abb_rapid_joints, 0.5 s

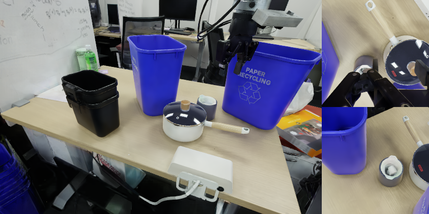R joints 6 -2 -4 -127 4 126 12, 526 33 268, 2 5 -100, 23 97 5, 59. Camera 265 527 459, 65 -54 -54, -62 -78 3
MoveAbsJ [6.5,-1.5,-4.0,-127.0,4.2,126.0,12.5], vmax, fine, tool0;
g_MoveTo 59.5;

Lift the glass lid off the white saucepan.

MoveAbsJ [12.0,17.7,-1.9,-115.4,-2.9,139.1,30.9], vmax, fine, tool0;
g_MoveTo 59.9;
